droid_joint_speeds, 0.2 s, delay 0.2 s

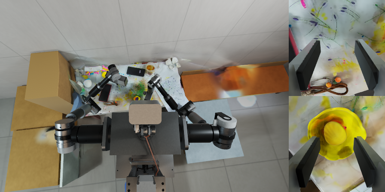R joints 127 -101 -127 -91 16 126 -24, 320 -46 44, 0 -1 -100, 94 -34 0, 32. L joints -116 -88 140 -115 -27 128 -45, 413 204 107, 0 0 -100, -33 -94 0, 32. Camera -40 8 1227, 30 -1 -95, -1 -100 0

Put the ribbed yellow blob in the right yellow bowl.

[0.25, 0.13, 0.29, -0.39, 0.23, 0.57, -0.01, 0.62, 0.00, 0.00, 0.00, 0.00, 0.00, 0.00, 0.00, 0.63]
